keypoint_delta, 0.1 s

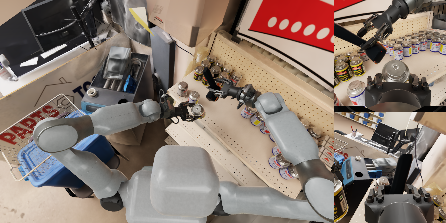R 232 715 542, -60 45 66, 55 -36 75, 53. L 166 774 410, 86 43 26, 24 11 -97, 66. Camera 945, 0 89 47, 100 0 0

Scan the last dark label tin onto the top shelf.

R499501502521484529477513468 L505497501491494538511502459
